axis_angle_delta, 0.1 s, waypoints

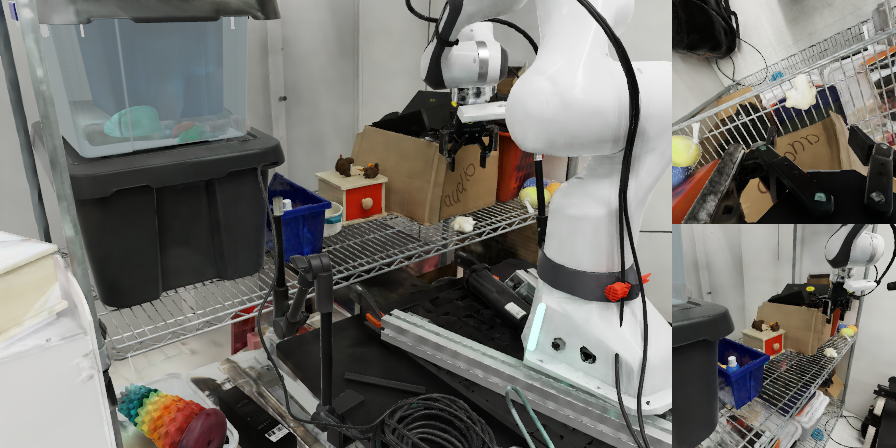R 592 -351 167, 4 -7 -100, 36 93 -5, 77. Camera -428 650 569, 80 -48 -37, -52 -85 -1

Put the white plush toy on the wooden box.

position: 0.3 -0.4 -4.4; rotation: 0.09 -0.92 0.37 3.0; gripper: 7.6
